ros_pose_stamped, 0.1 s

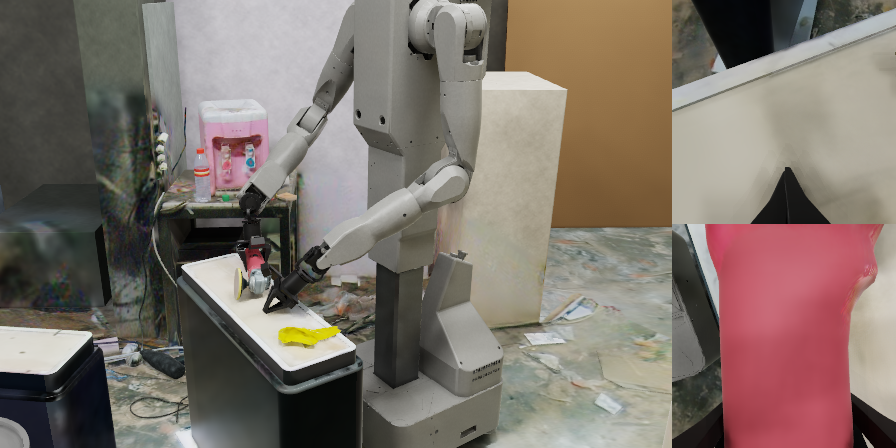R 445 -191 712, 8 28 -96, 96 -29 -1, 59. L 536 59 694, 65 -31 -69, -43 -90 0, 0. Base. Camera 1284 1548 1559, -52 -78 -34, -83 55 0
right_pose: {position: {x: 0.4448, y: -0.1911, z: 0.7123}, orientation: {x: -0.795, y: -0.588, z: -0.117, w: 0.091}}
right_gripper: {position: 0.0589}
left_pose: {position: {x: 0.5357, y: 0.0587, z: 0.6944}, orientation: {x: 0.898, y: -0.200, z: 0.382, w: 0.087}}
left_gripper: {position: 0.0000}
base: {forward: 0.0000, left: 0.0000, turn_left: 0.000}

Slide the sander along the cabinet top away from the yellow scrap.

right_pose: {position: {x: 0.4448, y: -0.1910, z: 0.7126}, orientation: {x: -0.795, y: -0.587, z: -0.118, w: 0.092}}
right_gripper: {position: 0.0182}
left_pose: {position: {x: 0.5328, y: 0.0645, z: 0.6896}, orientation: {x: 0.901, y: -0.204, z: 0.375, w: 0.078}}
